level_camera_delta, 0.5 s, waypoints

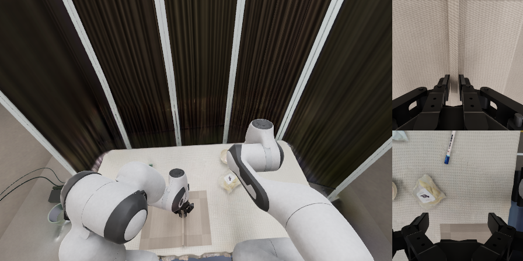R 211 767 454, 0 100 0, 4 0 -100, 85. L -110 1035 373, 1 98 -20, 100 0 6, 14. Camera 1086, -3 71 70, 100 4 0

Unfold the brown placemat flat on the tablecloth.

R497517534498500500495 L500500500500500500541
